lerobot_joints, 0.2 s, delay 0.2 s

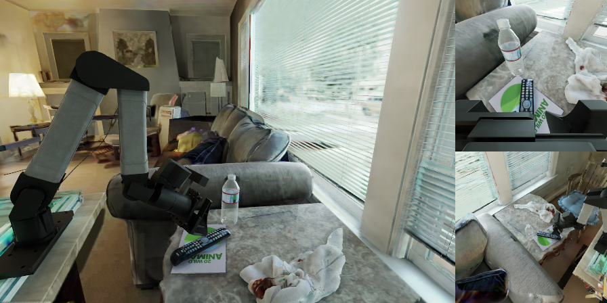R joints 11 121 27 55 -12 -9, 342 95 97, 70 35 -63, 44 -90 -1, 65. Camera 281 -484 504, 25 93 -28, 97 -26 0
{"j1.pos": 11.0, "j2.pos": 121.1, "j3.pos": 26.6, "j4.pos": 54.7, "j5.pos": -12.0, "j6.pos": -9.2, "grip.pos": 88}

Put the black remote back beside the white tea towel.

{"j1.pos": 13.2, "j2.pos": 126.1, "j3.pos": 25.6, "j4.pos": 62.0, "j5.pos": -10.4, "j6.pos": -7.7, "grip.pos": 87}
